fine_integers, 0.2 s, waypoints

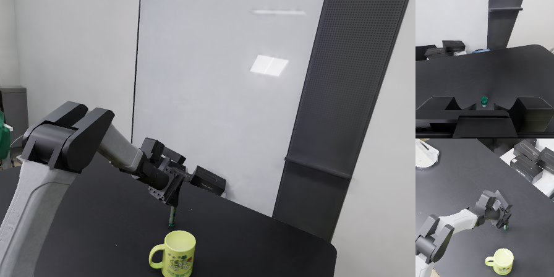R 537 54 101, 79 -21 -58, -26 -97 0, 42. Camera -99 -365 559, 86 43 -28, 48 -87 14
53703,5448,10105,26682,-3519,13732,4220

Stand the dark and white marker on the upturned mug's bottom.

54834,5346,9611,26673,-3450,13970,4186
